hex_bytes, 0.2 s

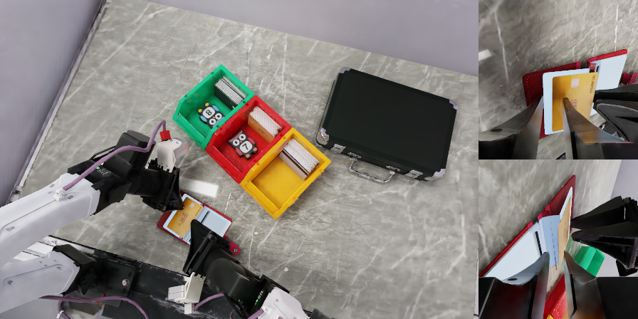R -100 738 39, -74 49 46, -42 -87 25, 19. L -148 742 107, 57 82 4, 75 -50 -44, 24. Camera 766, 0 96 27, 100 0 0

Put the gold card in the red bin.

8028007F8800800800C25800800800800800800B79
